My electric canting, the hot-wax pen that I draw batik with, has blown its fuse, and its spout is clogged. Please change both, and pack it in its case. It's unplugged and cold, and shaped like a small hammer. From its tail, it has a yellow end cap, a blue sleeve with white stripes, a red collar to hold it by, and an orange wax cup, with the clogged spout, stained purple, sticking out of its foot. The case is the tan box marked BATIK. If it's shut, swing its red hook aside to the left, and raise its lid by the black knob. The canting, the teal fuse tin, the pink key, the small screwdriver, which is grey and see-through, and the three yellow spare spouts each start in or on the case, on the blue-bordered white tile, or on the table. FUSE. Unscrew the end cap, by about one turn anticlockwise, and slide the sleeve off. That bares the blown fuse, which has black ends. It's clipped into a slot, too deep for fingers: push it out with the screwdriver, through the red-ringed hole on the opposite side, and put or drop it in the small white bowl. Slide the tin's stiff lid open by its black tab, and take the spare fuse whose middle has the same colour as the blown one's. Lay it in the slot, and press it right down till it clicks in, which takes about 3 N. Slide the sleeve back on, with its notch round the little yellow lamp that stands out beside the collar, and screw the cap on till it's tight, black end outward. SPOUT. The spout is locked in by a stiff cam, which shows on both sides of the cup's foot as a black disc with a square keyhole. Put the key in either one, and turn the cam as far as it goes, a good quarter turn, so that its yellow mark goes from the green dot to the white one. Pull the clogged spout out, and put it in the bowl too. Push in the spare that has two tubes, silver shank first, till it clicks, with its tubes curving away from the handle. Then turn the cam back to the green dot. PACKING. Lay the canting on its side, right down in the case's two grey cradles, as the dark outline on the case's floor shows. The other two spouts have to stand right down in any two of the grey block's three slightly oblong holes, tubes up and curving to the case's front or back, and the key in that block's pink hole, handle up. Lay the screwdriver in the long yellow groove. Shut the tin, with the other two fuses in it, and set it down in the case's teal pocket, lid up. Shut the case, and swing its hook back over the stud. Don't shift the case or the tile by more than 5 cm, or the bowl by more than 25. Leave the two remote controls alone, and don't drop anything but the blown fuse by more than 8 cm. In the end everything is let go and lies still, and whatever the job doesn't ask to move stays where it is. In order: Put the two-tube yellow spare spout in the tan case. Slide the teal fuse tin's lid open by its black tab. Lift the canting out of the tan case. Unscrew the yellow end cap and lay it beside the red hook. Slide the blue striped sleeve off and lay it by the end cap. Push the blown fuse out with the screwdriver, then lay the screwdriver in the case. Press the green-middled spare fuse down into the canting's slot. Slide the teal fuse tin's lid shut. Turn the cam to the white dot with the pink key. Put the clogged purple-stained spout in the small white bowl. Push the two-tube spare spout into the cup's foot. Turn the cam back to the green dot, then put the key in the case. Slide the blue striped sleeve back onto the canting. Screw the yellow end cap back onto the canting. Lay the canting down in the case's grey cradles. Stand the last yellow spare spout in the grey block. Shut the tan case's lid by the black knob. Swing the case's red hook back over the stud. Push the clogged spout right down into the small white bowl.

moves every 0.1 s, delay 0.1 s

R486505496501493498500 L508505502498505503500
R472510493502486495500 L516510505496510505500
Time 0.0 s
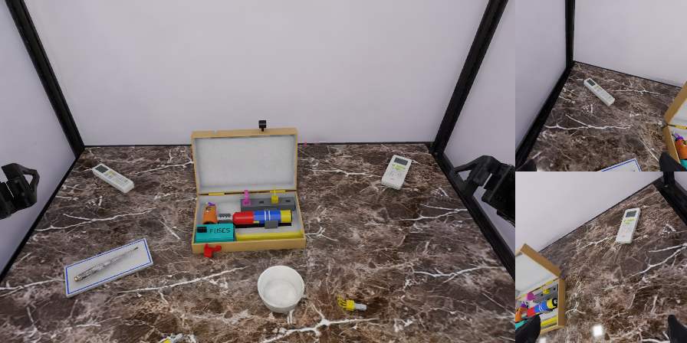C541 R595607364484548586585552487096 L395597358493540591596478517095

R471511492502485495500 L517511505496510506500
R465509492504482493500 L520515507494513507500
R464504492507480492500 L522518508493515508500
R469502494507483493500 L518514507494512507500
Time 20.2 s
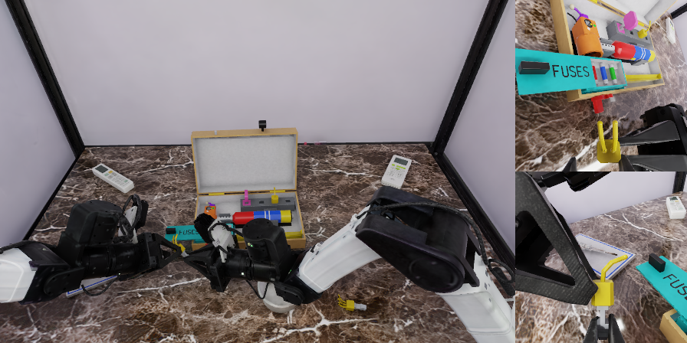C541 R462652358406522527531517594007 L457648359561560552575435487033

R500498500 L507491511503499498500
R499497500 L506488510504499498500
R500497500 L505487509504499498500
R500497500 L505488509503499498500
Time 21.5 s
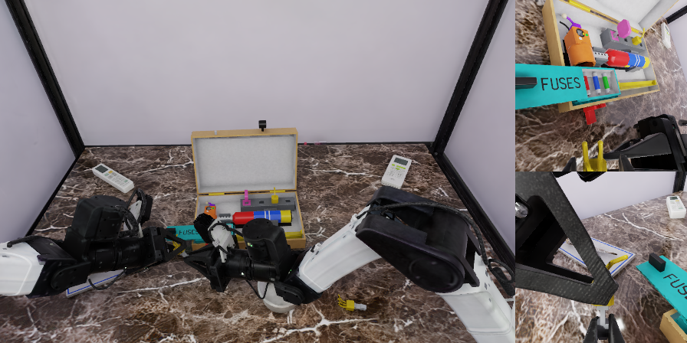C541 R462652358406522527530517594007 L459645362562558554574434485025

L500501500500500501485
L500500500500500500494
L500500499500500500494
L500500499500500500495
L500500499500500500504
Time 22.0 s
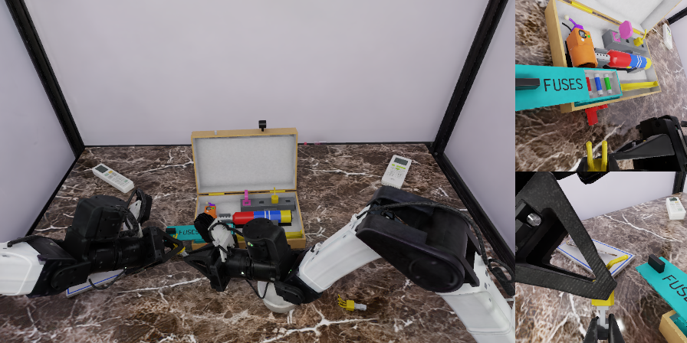C541 R462652358406521527530517594007 L458646362561558554575435486016

hold
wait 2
R500500499500500500518
R500500500500500500518
R500501500500500500516
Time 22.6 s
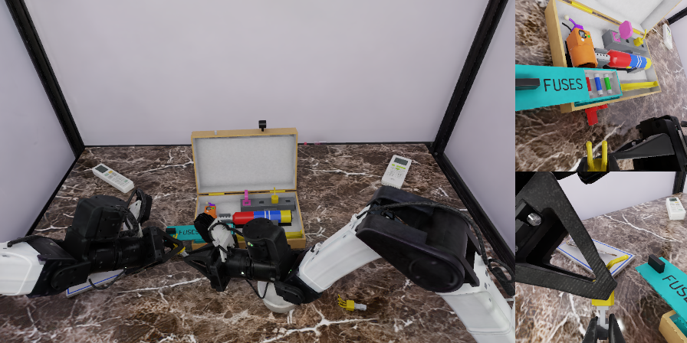C541 R462652358406521527530517594023 L458646362561558554575435486016

hold
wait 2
R512498496
R525496493
R538492493500498498500
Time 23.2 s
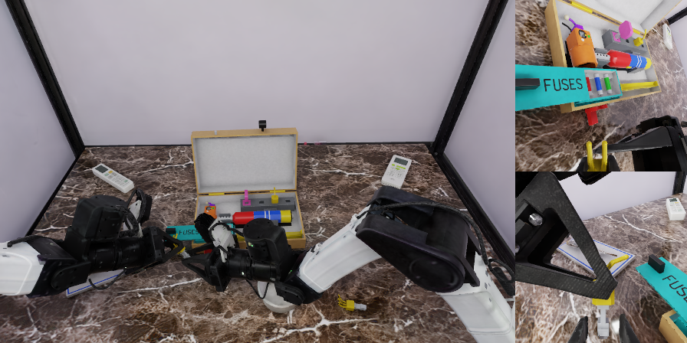C541 R465653357406522526530517594024 L458646362561558554575435486016

R543482499502496497500
R534479505503496498500
R534482510503495497500
R535493510502493494500
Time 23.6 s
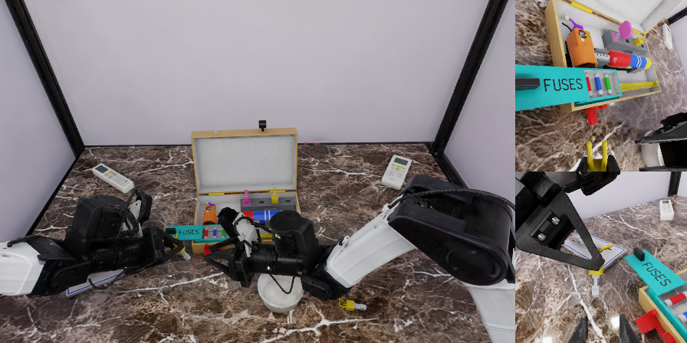C541 R476643359405520525528514595024 L458646362561558554575435486016

R539505509500492490500
R541508512500492489508 L510496510501498504500
R540508512500491489508 L520492520502497509500
R540510511500490489505 L528488530503495512500
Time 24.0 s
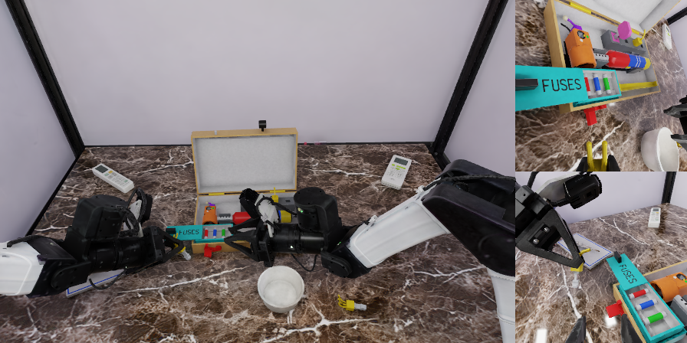C541 R487640365405523522525510596031 L461644363560558555576436485016

R541515511499490488500 L528489536504493515500
R542518511498490488500 L523494535503491517500
R541519510498490488500 L520498534502490518500
R539518511498489489508 L519499534502490519500
